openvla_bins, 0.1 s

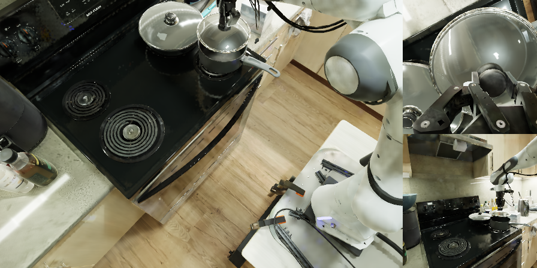R 82 -385 913, -1 41 91, 39 84 -37, 41. Camera 866, 0 -41 -91

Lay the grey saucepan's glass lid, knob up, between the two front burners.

128 128 128 128 128 128 4
